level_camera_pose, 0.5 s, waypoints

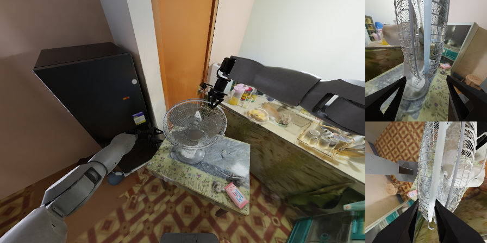R 163 388 526, -31 91 -29, -12 26 96, 33. L -146 642 503, 100 8 2, 4 -15 -99, 89. Base. Camera 949, 0 70 71, 100 0 0
R541597382469591471488526596033 L464660376600508502504485401089 B500500500

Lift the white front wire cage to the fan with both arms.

R542597382469591472490526596000 L469662377600506504504485401090
